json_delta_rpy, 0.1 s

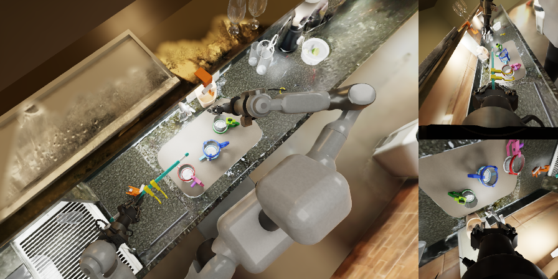R 485 -159 244, 57 25 -78, 16 90 40, 43. L 350 309 290, 43 -62 -66, -86 -7 -50, 12. Camera 132 133 1272, 23 -18 -96, -62 -79 0

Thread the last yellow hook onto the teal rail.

{"right": {"position": {"x": -5.3, "y": -48.0, "z": -21.4}, "rotation": {"roll": -1.7, "pitch": 0.5, "yaw": -4.3}, "grip": 0.49}, "left": {"grip": 0.00}}
